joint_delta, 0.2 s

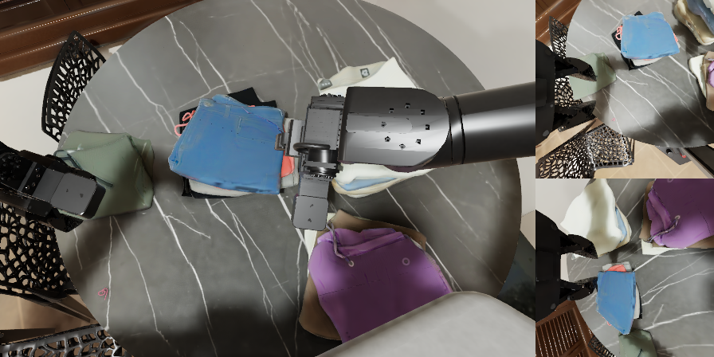R joints -113 -30 116 -115 14 14 67, 493 -42 248, 44 -1 -90, 21 97 10, 45. L joints -68 83 -65 -116 -5 9 -83, 422 365 244, 10 -5 -99, -90 43 -12, 46. Camera 164 62 844, 41 -5 -91, -12 -99 0

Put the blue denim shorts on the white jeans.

R598619560623533580442501 L500500500500500500500499
